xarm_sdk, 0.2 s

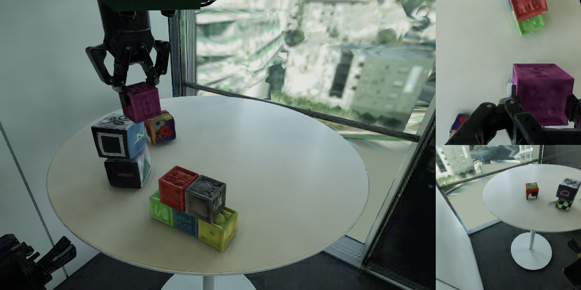R 446 -35 234, 3 -1 -100, -97 23 -3, 50. Camera 160 -412 389, 72 49 -49, 58 -82 3
arm.set_servo_cartesian([445.7, -35.2, 233.7, -178.3, -0.1, -103.6])
arm.set_gripper_position(479)

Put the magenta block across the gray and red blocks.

arm.set_servo_cartesian([439.8, -83.5, 219.7, -180.1, 0.0, -96.6])
arm.set_gripper_position(87)
